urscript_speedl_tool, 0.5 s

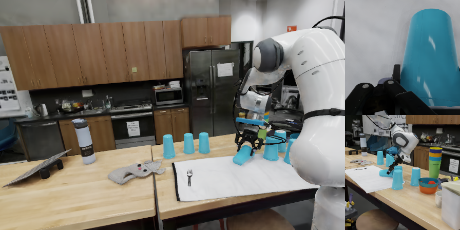R 353 454 821, -43 81 -40, -69 -1 72, 67. Camera 494, -2 25 97, 100 9 0

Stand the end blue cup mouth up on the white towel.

speedl(in_tool([0.025, 0.000, -0.035, 0.01, -0.27, 0.00]), a=5)
rq_move(176)
